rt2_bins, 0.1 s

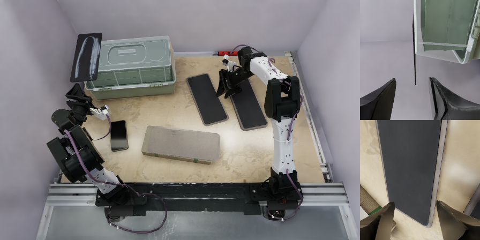R 448 -140 57, 5 63 -78, 25 -76 -60, 60. L 386 461 214, 98 -21 -1, -1 0 -100, 47. Camera -177 51 966, 48 1 -88, -3 -100 -3

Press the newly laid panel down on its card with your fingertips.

0 121 138 125 105 123 137 89 128 128 128 128 128 128 125
